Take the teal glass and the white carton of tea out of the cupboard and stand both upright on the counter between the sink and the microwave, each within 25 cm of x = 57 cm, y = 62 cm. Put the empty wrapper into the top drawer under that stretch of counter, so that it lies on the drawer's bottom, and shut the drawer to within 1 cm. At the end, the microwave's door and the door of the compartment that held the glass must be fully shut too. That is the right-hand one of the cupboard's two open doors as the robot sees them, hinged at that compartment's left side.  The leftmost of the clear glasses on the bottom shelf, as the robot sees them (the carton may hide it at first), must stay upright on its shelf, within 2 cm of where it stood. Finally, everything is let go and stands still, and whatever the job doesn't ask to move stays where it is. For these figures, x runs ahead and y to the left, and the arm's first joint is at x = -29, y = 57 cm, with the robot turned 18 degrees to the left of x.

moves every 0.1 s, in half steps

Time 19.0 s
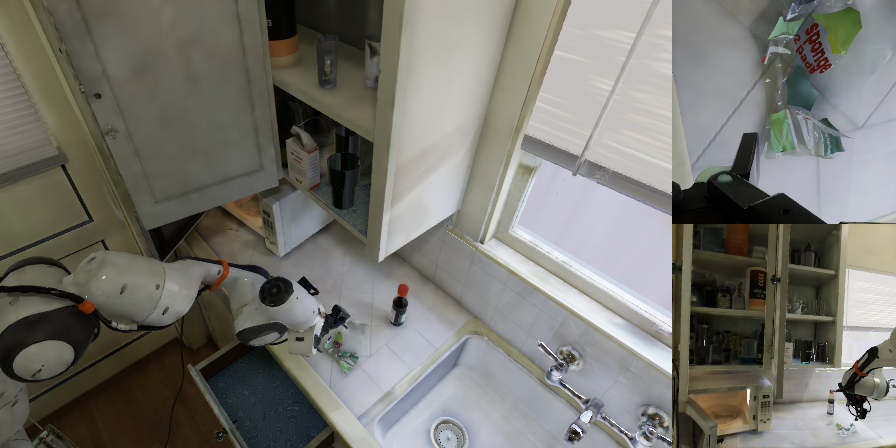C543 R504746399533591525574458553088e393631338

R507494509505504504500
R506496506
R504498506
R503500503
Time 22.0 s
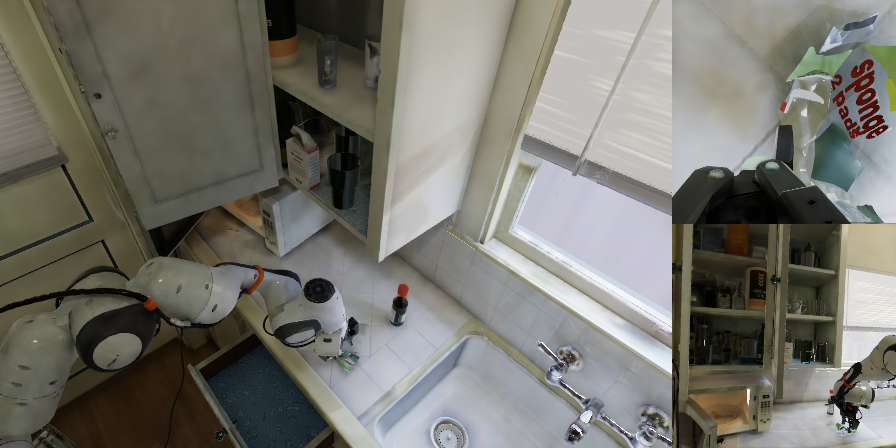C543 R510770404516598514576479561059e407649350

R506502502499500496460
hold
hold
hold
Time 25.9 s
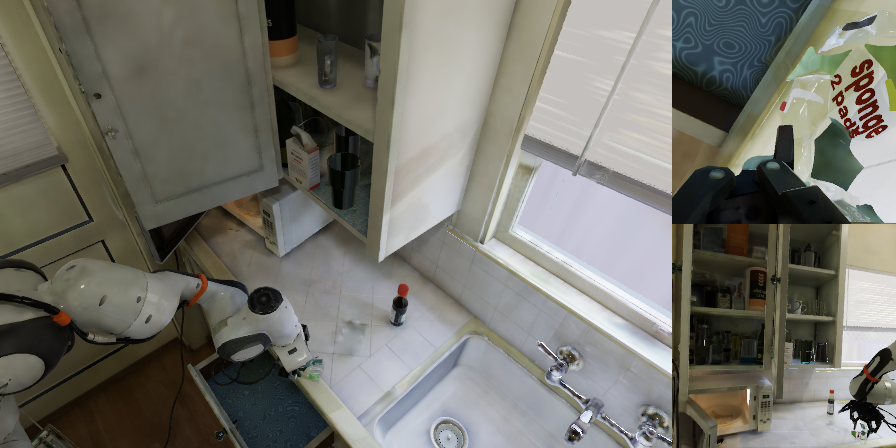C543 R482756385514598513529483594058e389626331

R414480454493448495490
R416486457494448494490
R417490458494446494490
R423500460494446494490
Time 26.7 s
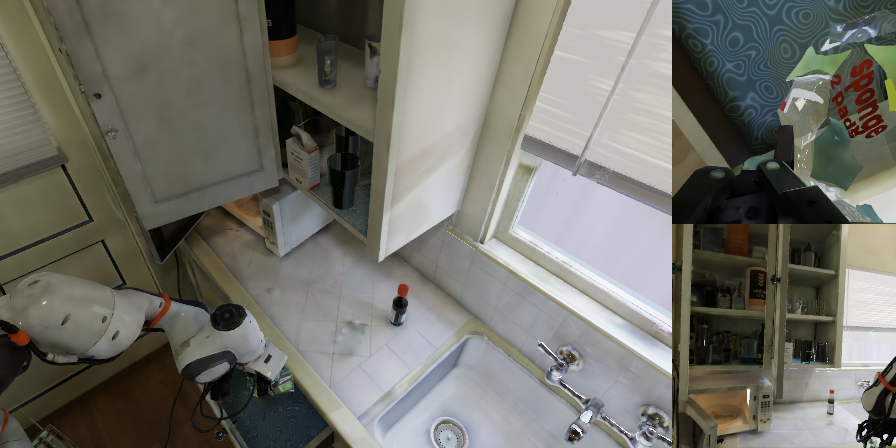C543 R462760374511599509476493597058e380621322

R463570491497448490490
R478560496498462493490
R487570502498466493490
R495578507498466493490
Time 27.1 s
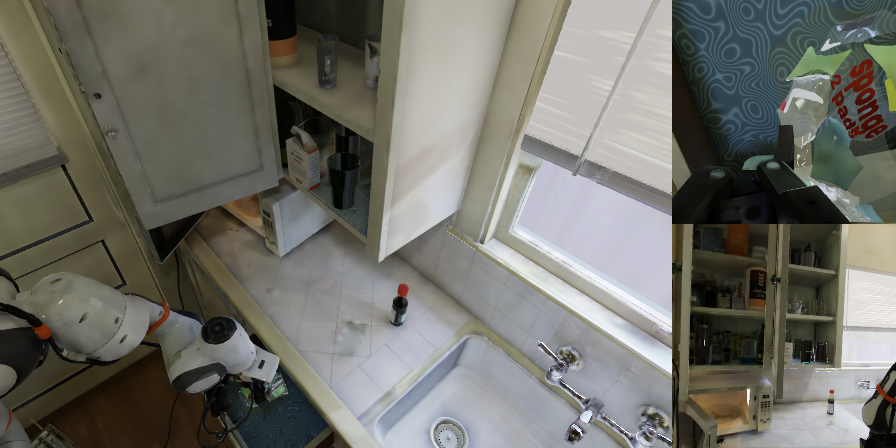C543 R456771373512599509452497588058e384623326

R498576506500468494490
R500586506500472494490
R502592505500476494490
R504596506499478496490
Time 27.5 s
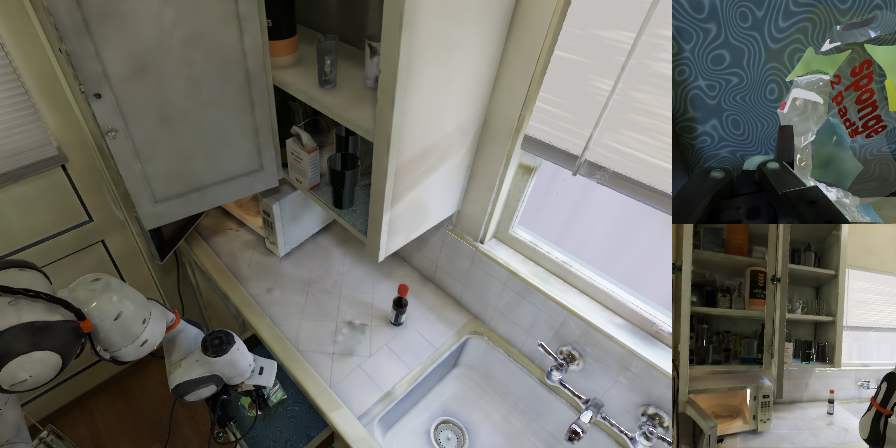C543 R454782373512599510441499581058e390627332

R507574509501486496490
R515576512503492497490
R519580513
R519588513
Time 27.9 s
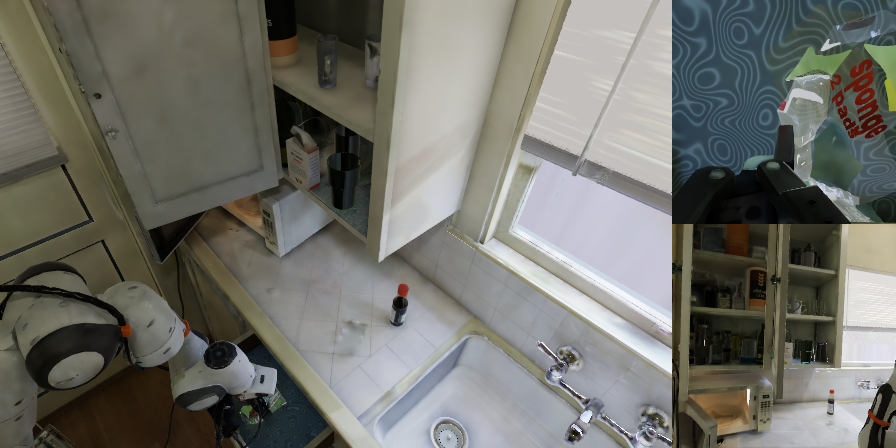C543 R453795372512599510435500576058e401635337

R517574512
R516572514
R516562514
R515554516
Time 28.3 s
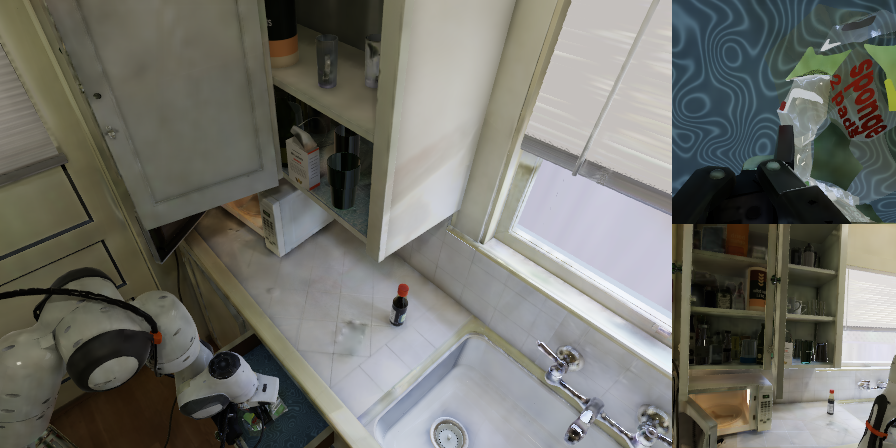C543 R453805372512599509435501576058e409644341

R516546514
R516534514
R516526514
R514522514
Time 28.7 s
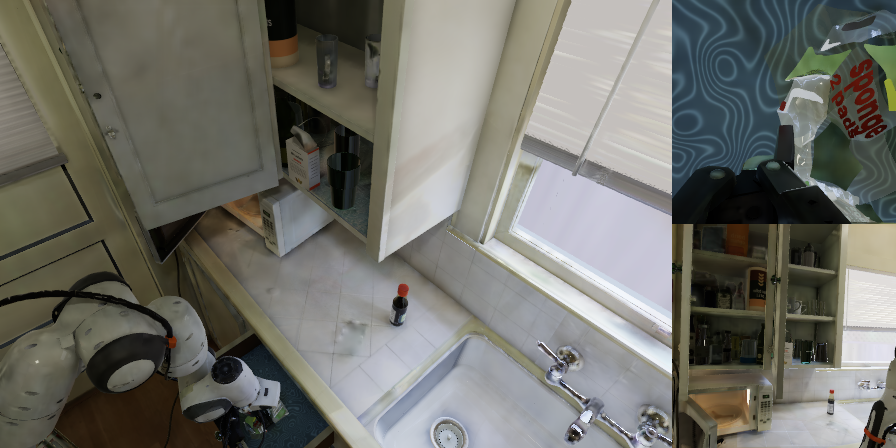C543 R453811372512599509436501577058e413649343

R514520514
R512520513
R513520511
R513520511
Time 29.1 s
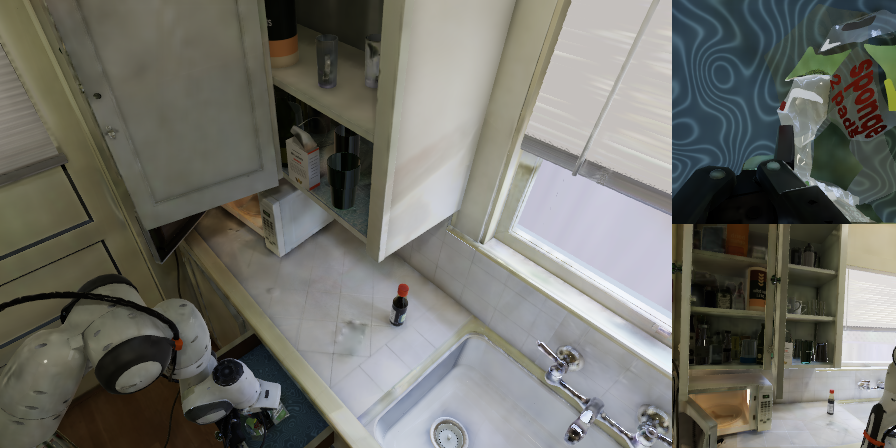C543 R453814372512599509436501577058e414651344

R513514511
R512508513505500498523
R512502513505500498523
R512500513505500498523
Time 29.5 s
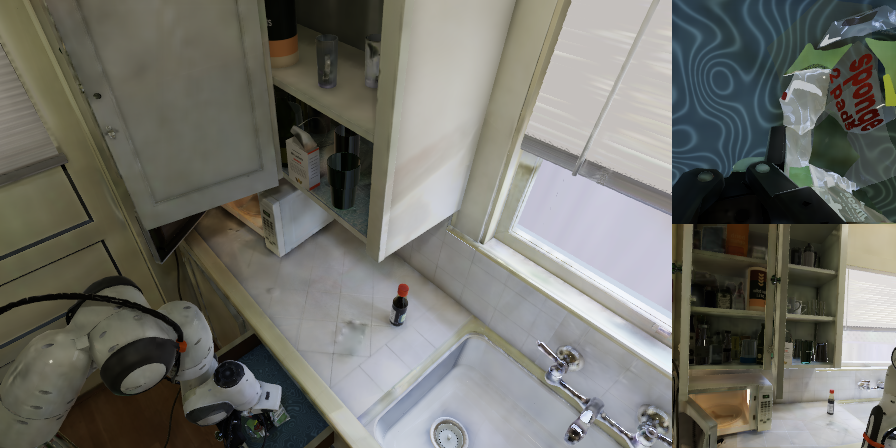C543 R453816372512599509436501577070e415653344

R512498513505500498516
R510498512505500498506
R509500510
R507500505
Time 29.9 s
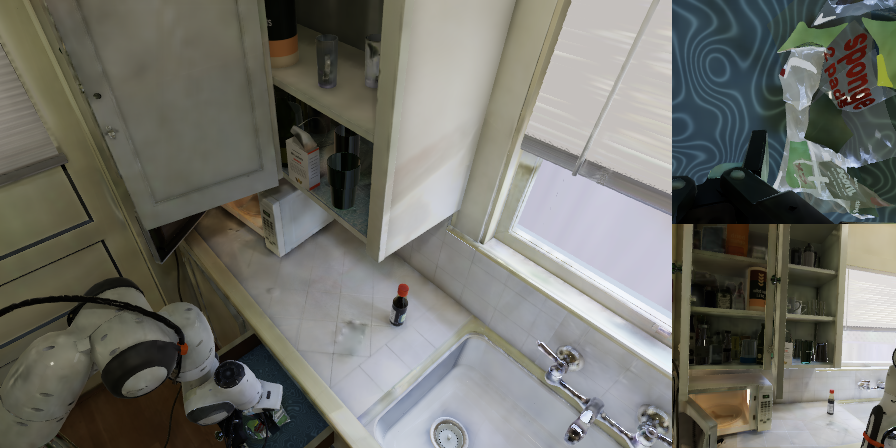C543 R455815374513599511436500577081e416653343

R503502503
hold
hold
hold
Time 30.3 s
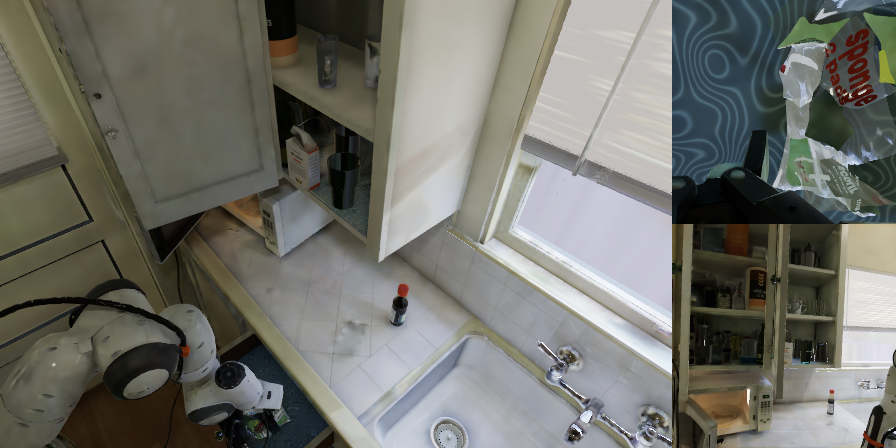C543 R455816374513598512436499577081e416653343

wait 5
R491454501
R482408502
R467368499
R446340491497500503500
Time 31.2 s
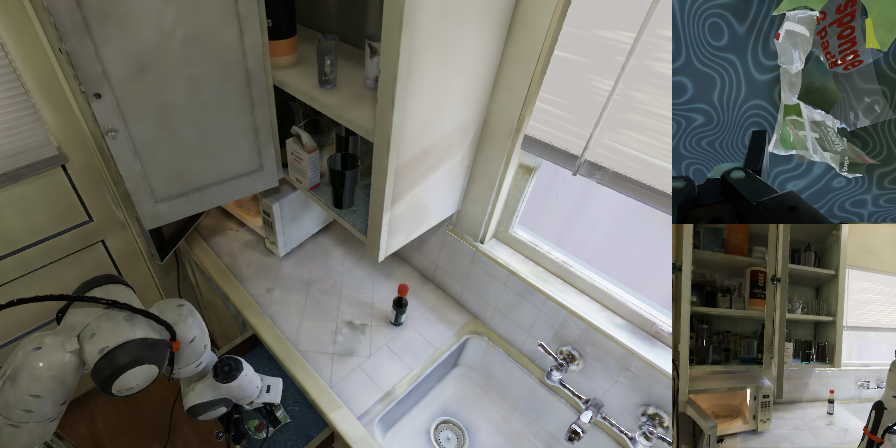C543 R456810376515598513435500576081e414649342

R445370482496502505460
R426400463493506508460
R411432447492508512460
R398454436489508513460
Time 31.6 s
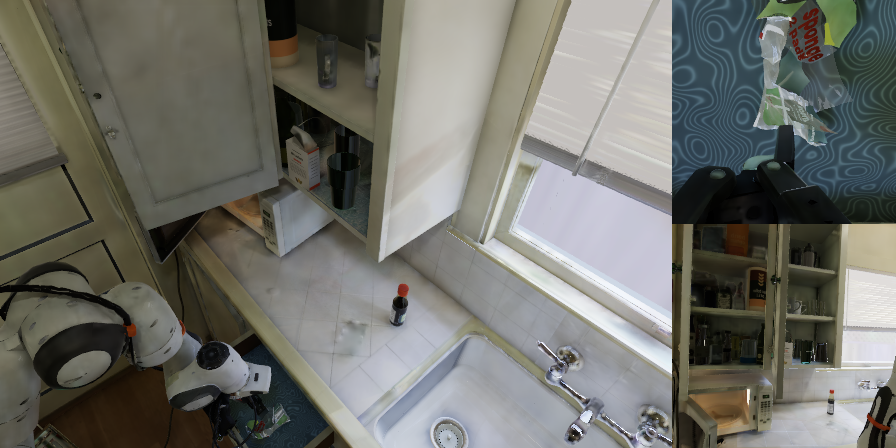C543 R448794374513598511433500574053e400635337

R393468432489508513460
R392474434489508513460
R392478434491508514462
R418478449494508511472
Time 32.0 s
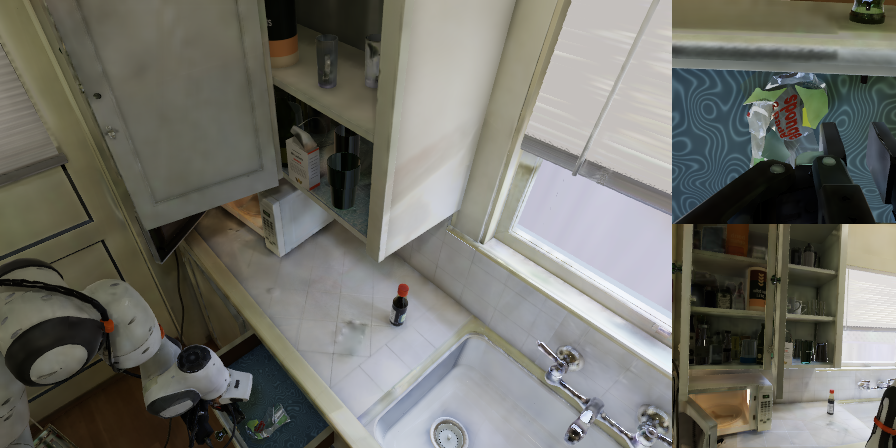C543 R435793367508599507433501574014e394630336

R421482448494508511482
R414484448494508511492
R403488444492506512500
R420486456494506511500
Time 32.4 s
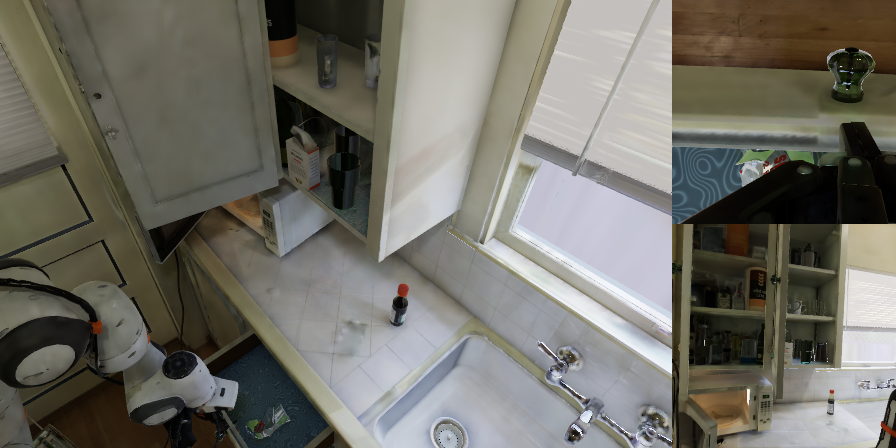C543 R426793361505600504433500574000e391628334

R431508462495508509500
R436530466495508507500
R439548463495508507500
R458572468496508505500
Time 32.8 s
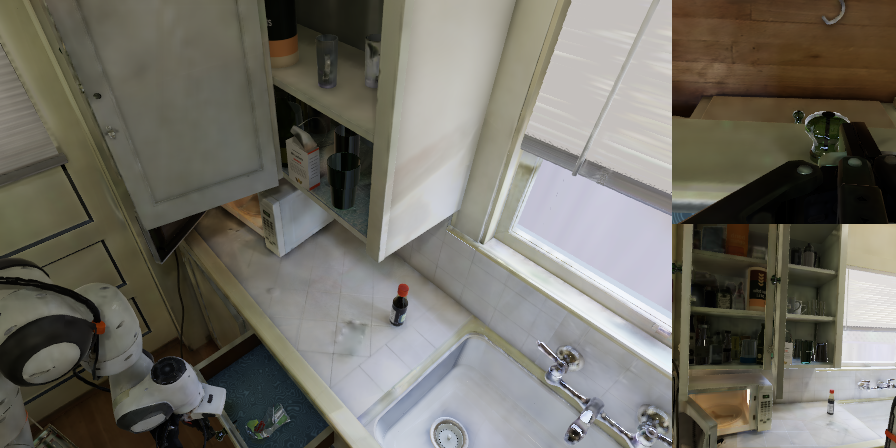C543 R416797356501600501433500574000e393630336

R475590476497508503500
R488604487497508503500
R495584496499508504500
R517576519502506501500e577584534
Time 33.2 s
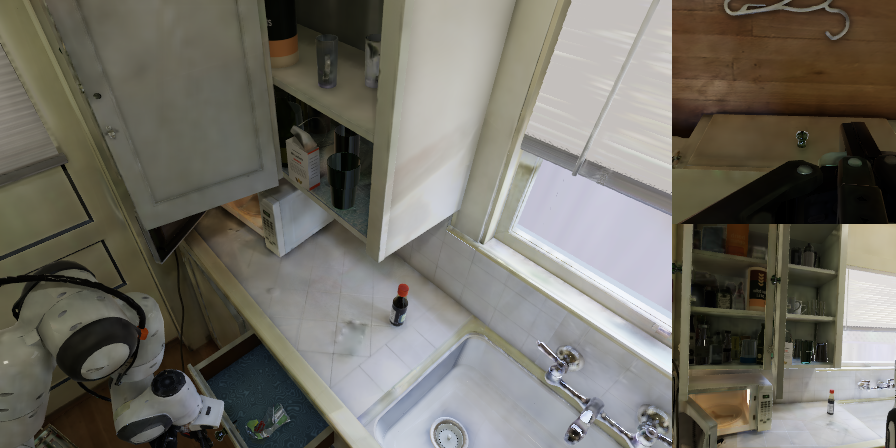C543 R414808354501600500434500575000e404640342

R540566536506506496500
R546554538506506494500
R557538544507504492500
R567524550508504490500
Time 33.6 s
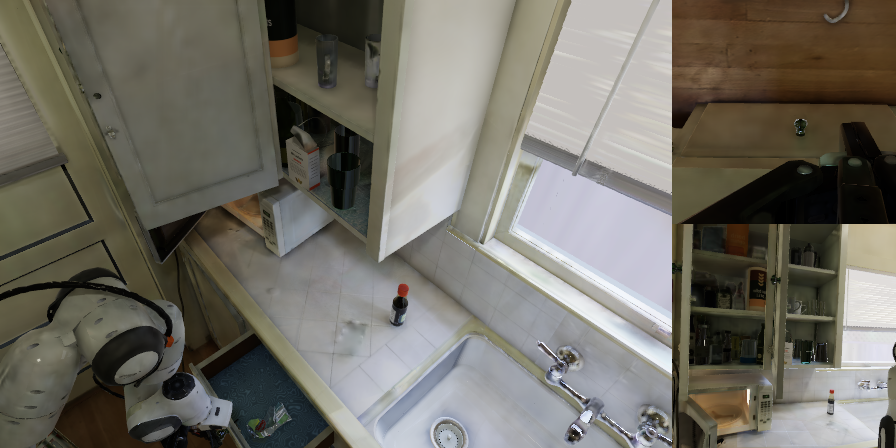C543 R418815358502600502435500576000e411648345

R572510553508504488500
R585502565511504487500
R594500570512502485500
R586498563509502486500
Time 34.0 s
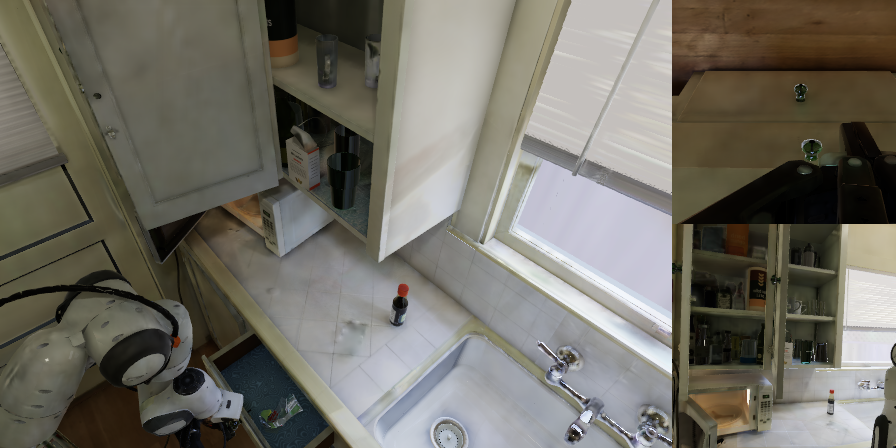C543 R427816367507599507435499576000e413651346

R590498564510502484500
R591498567510502484500
R583498559510502484500
R588498563510502484500
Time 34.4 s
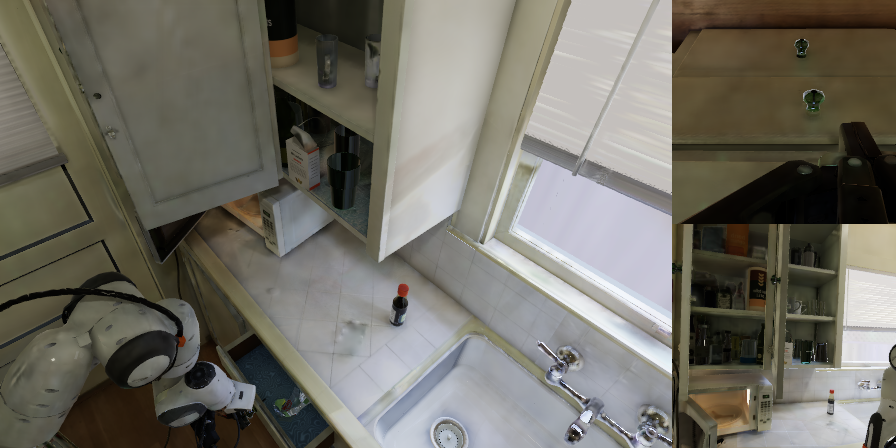C543 R437816375512599512435499576000e414654347

R592498565511502483500
R585498560510500484500
R587496561510500484500
R582496557509500486500
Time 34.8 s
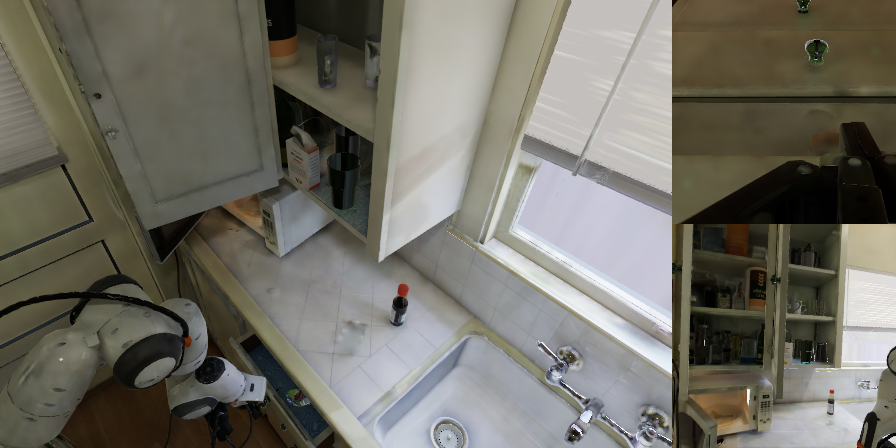C543 R446817383517597516435499576000e415656348

R572496549507500487500
R565496543506500489500e498516516
R559496538503500491500
R552496532503502492500
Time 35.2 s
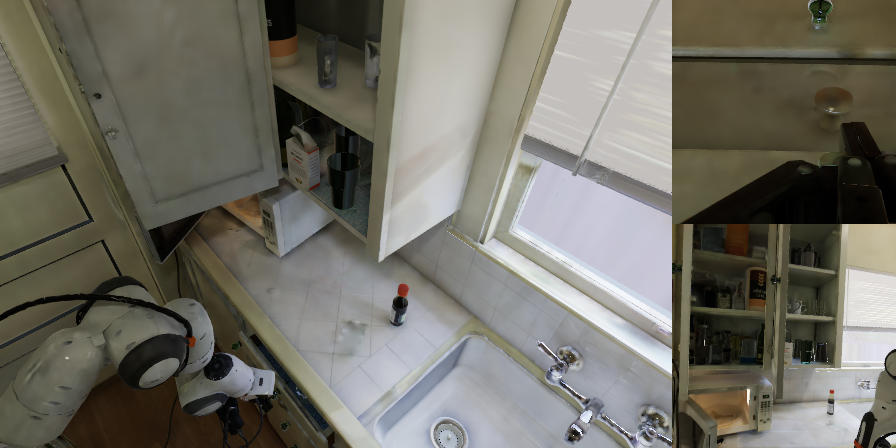C543 R453817388521596519434499575000e416659349

R540496525502504494500
R534496523501504496500
R531496520
R531494520503504497500
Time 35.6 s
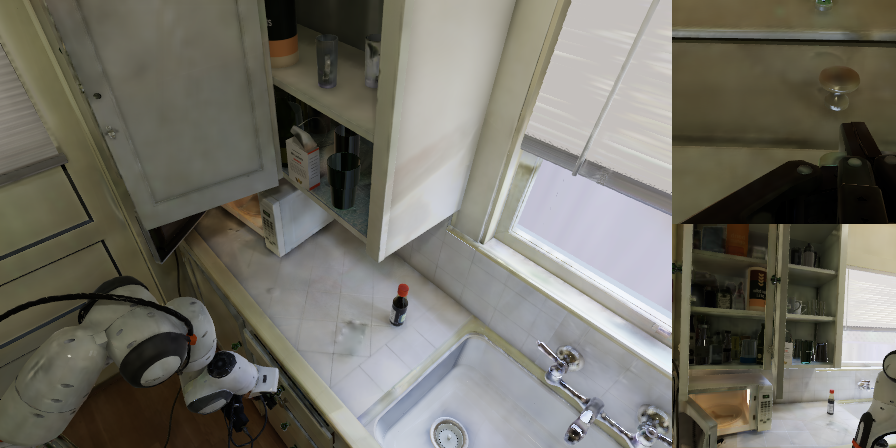C543 R456817390522595520434500575000e416660350

R533494520
R532494522
R531494520
R528494516
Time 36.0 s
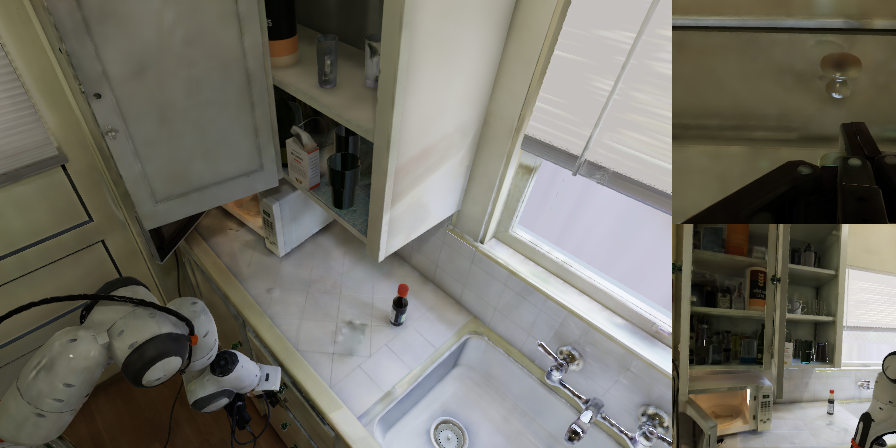C543 R458817392523595521434500575000e416661350

R523494513
R520494509
R518494509
R516494508
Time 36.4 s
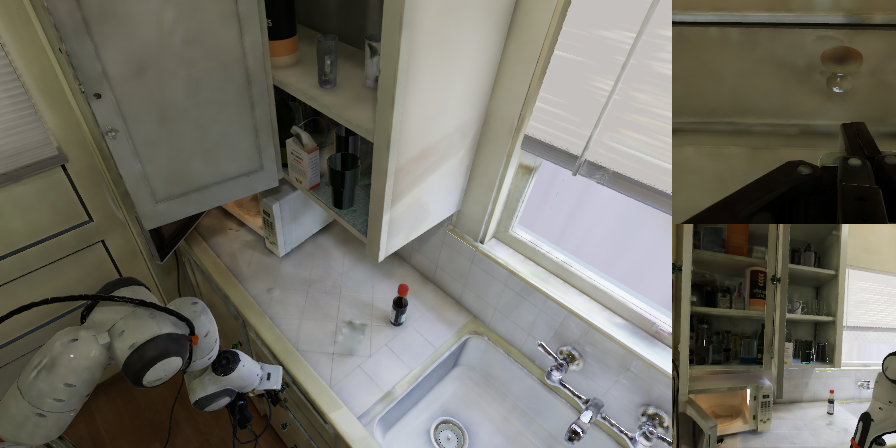C543 R458817393523595521434499576000e416661350

R514494507
R514492507
R512492508
R512490508
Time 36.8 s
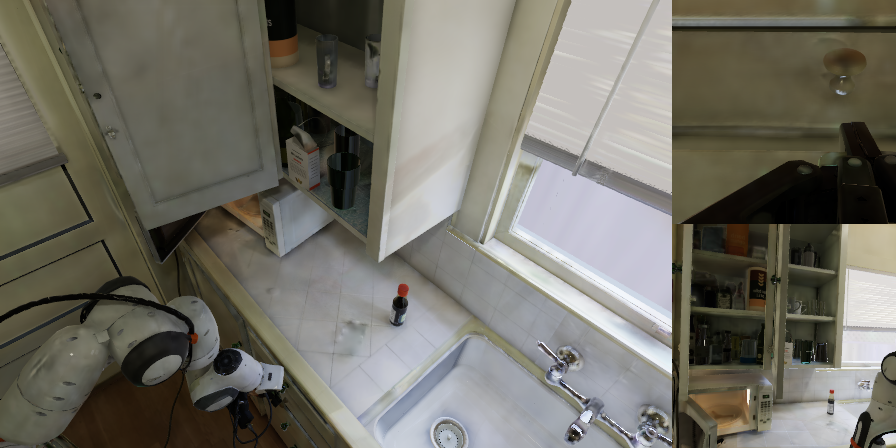C543 R459817392523595520435499576000e416660351

R512490508
R512490508
R512490508
R512490508
R512490508
R493452491500500500500
R471414475497500501500
R468370471497500501540
R464332470497500501540
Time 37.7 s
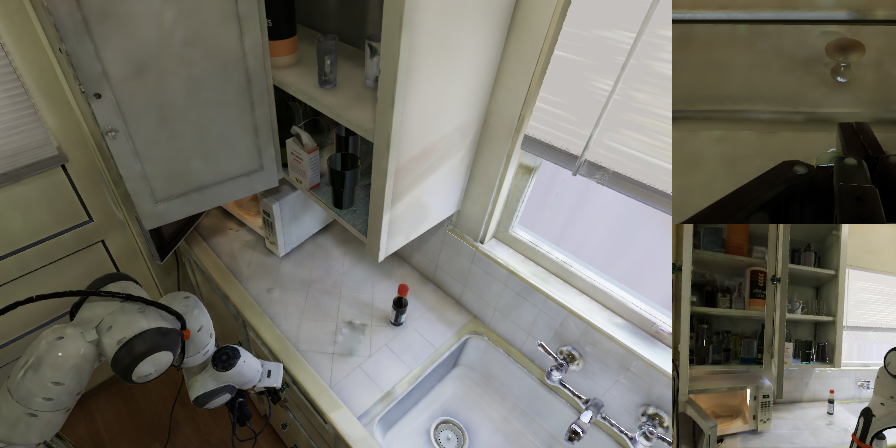C543 R459813392523595520435500576003e414656350

R461362473499500502540
R459362473499500502532
R453370464497502503523
R456366463497502503513
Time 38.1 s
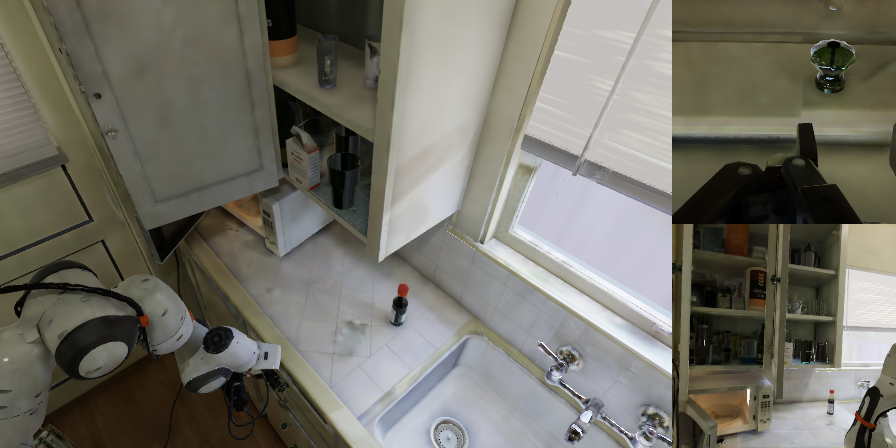C543 R461790394526594522435500576041e403640343

R458356468
R463352478499500502500
R469354487502500501500
R480366503504498499500
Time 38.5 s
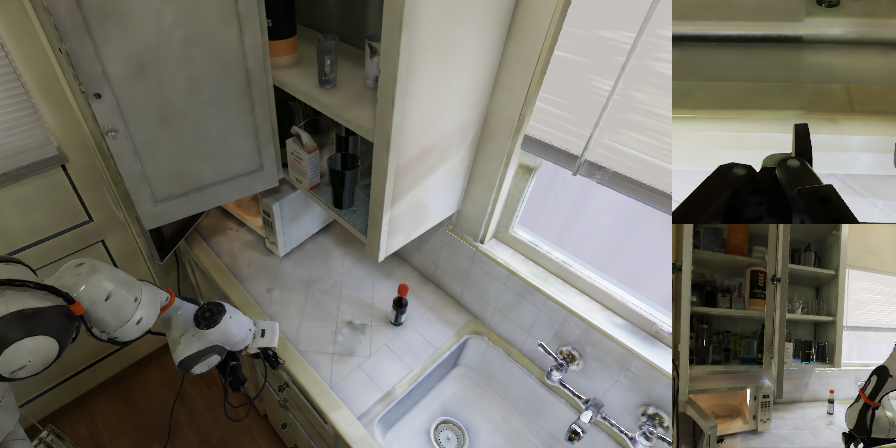C543 R465763396530592524435501576044e385626334

R491380514504496499500
R508396524504496499500
R523406536505494498500
R536410549505494498500
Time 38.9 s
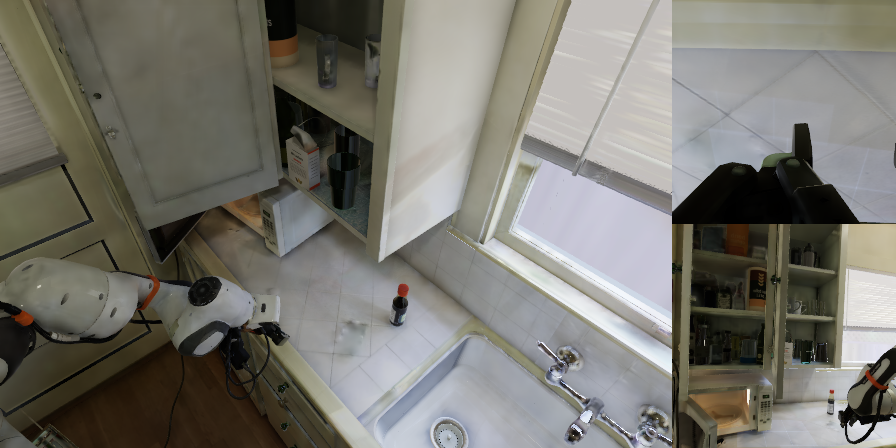C543 R469745402533590529434500575044e378621325

R542414555506494496500
R545416559504492495500
R544416560504492495500
R543412558503492492500
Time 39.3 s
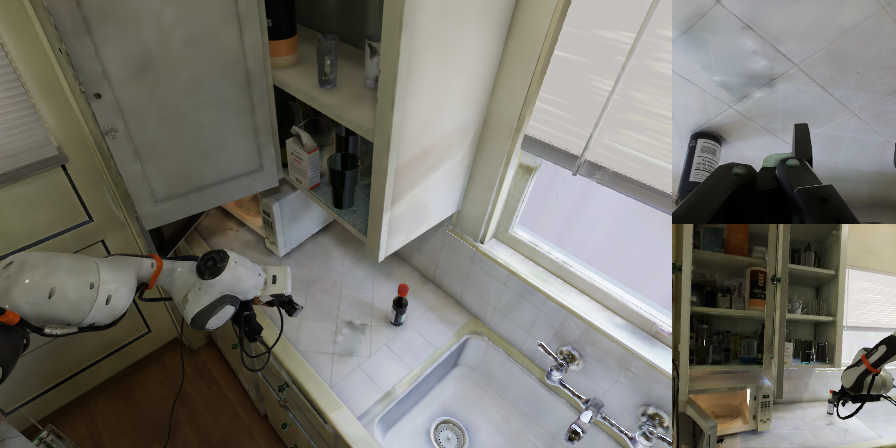C543 R479724414538585536433499575044e377620324

R541410557503492492500
R537408556503492492500
R536406553503494492500
R534404553505494493500
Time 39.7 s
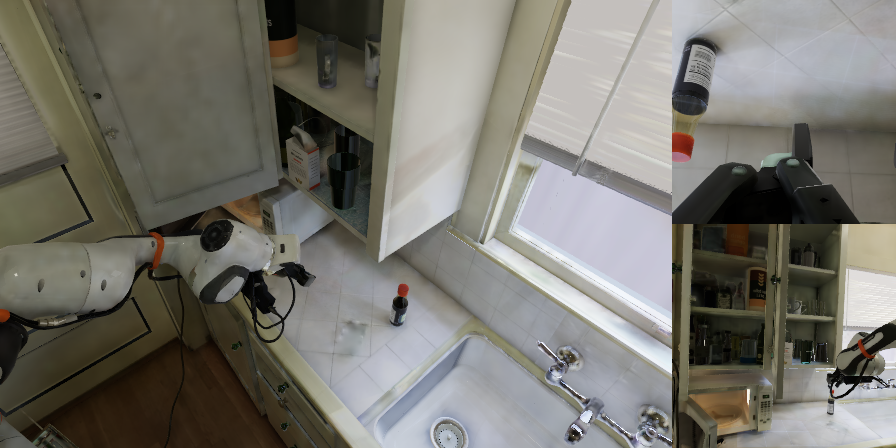C543 R487707422543581541432499573044e377620324

R530404551505496493500
R529402551504498495500
R529402551504498495500
R529402551504498495500
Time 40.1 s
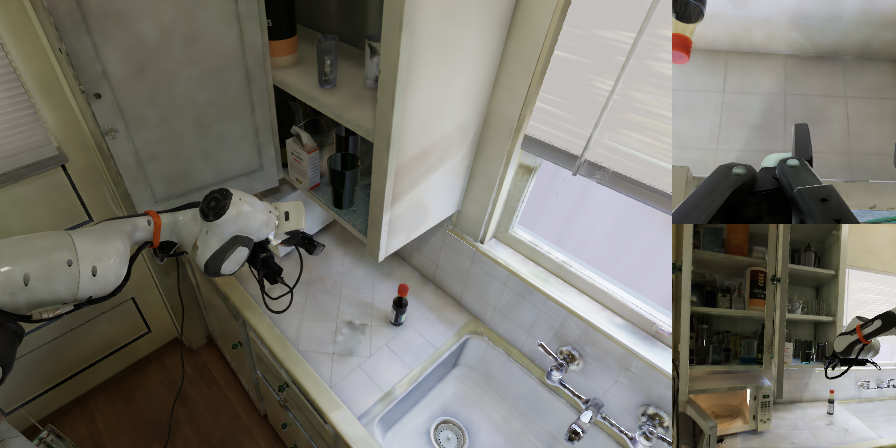C543 R494683430548574546431499573044e377620324

R532404554505498493500
R535408557505498493500
R538410560503500492500
R542412562503500492500
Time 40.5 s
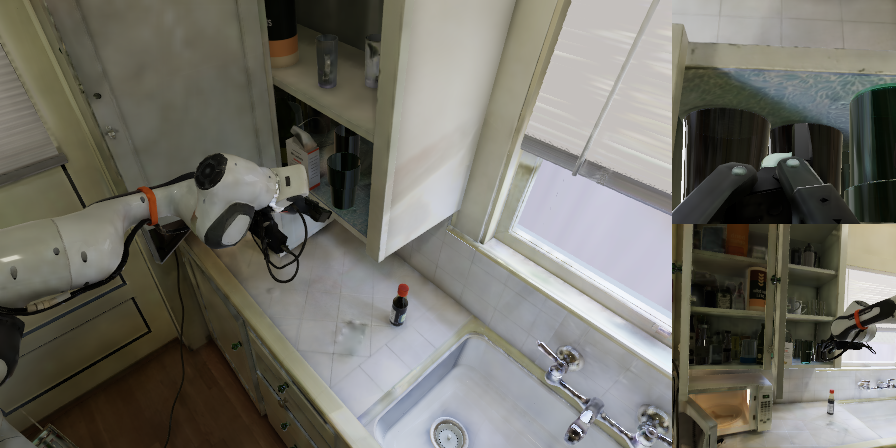C543 R498661437553568551431499573044e378621326

R545412565505500493500
R548410566505500493500
R552410568505500493500
R540452555
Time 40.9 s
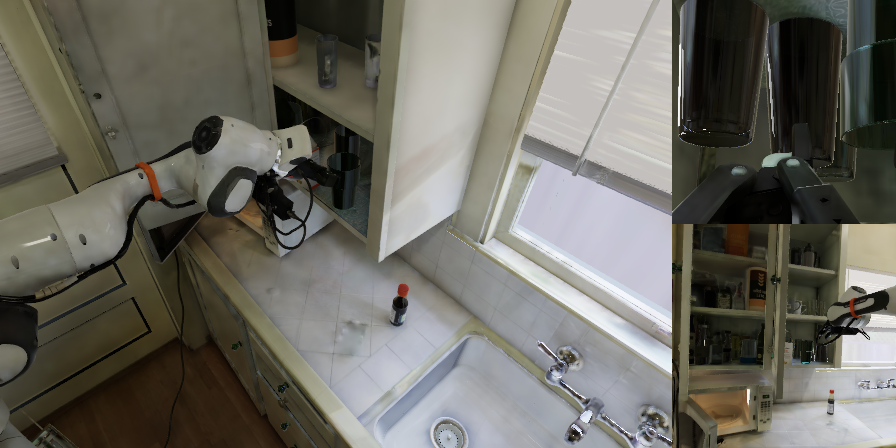C543 R504641444558562553432500573044e381623331

R529494542
R521530531
R515544522495498507500
R508546518497498508500
